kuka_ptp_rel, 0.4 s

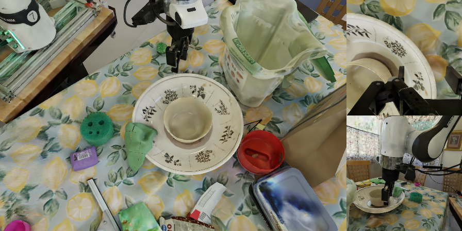R joints 0 18 12 -129 -29 147 30, 541 91 121, 10 -18 -98, -8 98 -19, 62. Camera 748 -330 702, -21 39 -89, 88 48 0

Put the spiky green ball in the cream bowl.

PTP_REL {A1 2.60, A2 -2.84, A3 1.23, A4 -5.28, A5 6.16, A6 2.02, A7 14.05}
GRIP(62.3)
